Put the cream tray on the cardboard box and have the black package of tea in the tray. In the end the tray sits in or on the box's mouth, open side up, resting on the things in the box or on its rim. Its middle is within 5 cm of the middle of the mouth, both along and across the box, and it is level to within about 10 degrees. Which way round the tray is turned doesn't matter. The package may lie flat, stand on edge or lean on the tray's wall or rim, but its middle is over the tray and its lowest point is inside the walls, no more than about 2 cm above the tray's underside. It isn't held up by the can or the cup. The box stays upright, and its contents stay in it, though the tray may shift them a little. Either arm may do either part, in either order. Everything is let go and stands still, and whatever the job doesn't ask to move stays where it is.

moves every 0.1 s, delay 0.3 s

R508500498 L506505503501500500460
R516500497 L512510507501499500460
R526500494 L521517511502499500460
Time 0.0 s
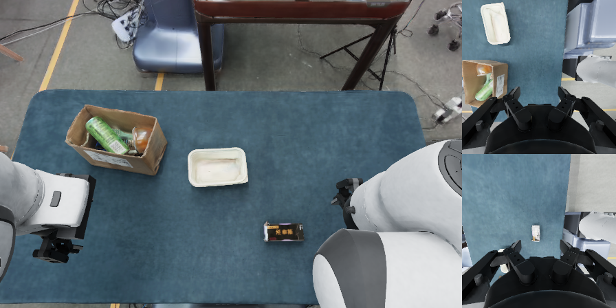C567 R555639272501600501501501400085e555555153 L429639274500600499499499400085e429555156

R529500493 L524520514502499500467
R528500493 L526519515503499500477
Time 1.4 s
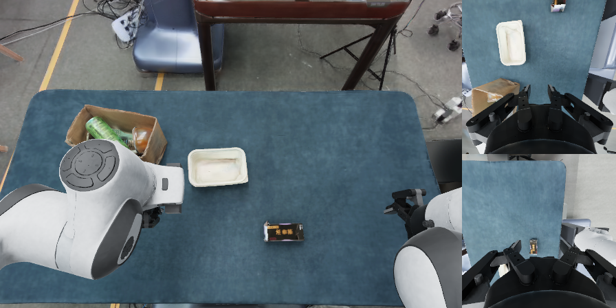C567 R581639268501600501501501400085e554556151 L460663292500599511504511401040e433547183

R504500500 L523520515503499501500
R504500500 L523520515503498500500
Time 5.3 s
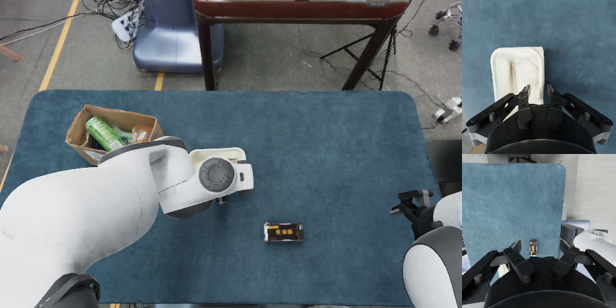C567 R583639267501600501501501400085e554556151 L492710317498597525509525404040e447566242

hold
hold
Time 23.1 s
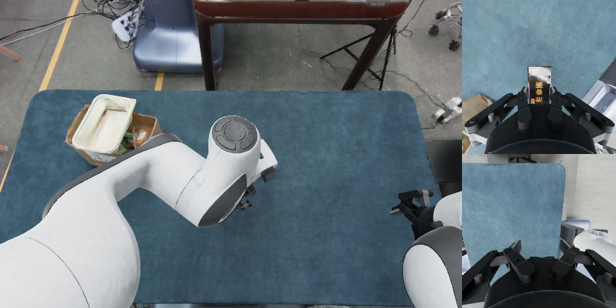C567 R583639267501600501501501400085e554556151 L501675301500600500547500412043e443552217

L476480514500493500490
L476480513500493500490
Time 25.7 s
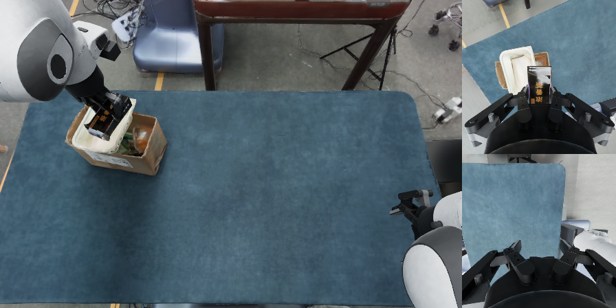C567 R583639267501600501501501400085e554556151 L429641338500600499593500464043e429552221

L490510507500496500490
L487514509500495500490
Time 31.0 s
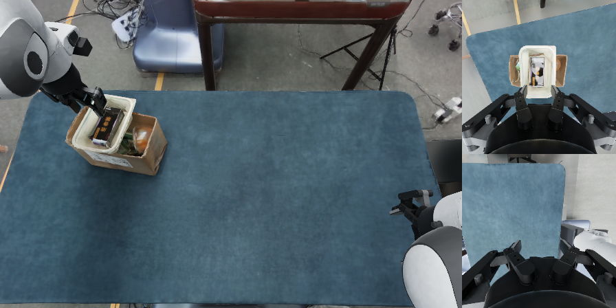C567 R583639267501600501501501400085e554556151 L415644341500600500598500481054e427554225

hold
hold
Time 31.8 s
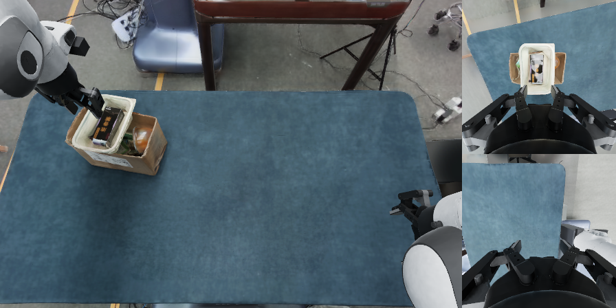C567 R583639267501600501501501400085e554556151 L415643340500600500598500481054e427553223

hold
hold
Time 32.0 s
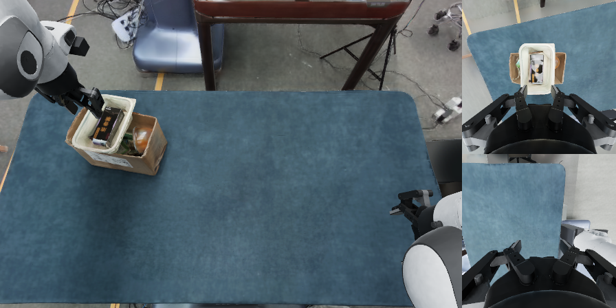C567 R583639267501600501501501400085e554556151 L415643340500600500598500481054e427553223

hold
hold
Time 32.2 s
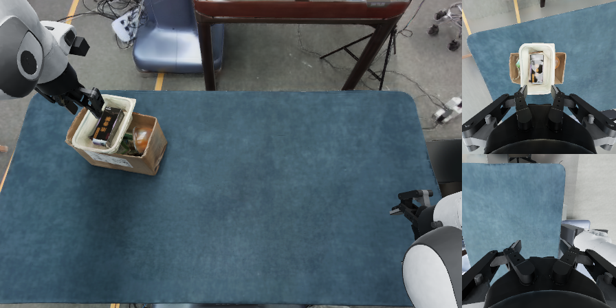C567 R583639267501600501501501400085e554556151 L415643340500600500598500481054e427553223

hold
hold
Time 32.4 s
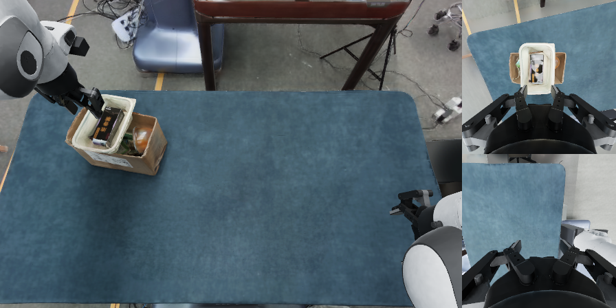C567 R583639267501600501501501400085e554556151 L415643340500600500598500481054e427553223

hold
hold
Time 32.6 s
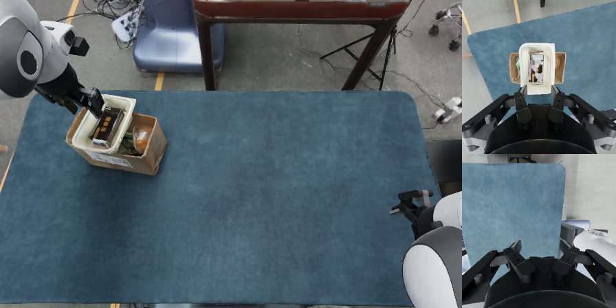C567 R583639267501600501501501400085e554556151 L415643340500600500598500481054e427553223

done
